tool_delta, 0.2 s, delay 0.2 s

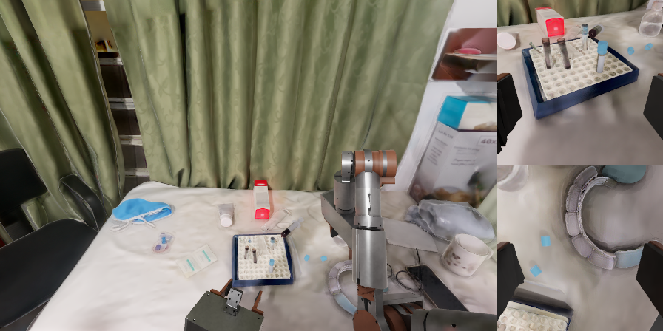R 270 535 449, 22 97 8, 32 1 -95, 72. L -10 582 334, 37 31 87, 92 1 -40, 72. Base. Head 0 32. Camera 681, 0 53 85, 100 0 0

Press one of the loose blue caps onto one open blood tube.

R500500500 B519503502
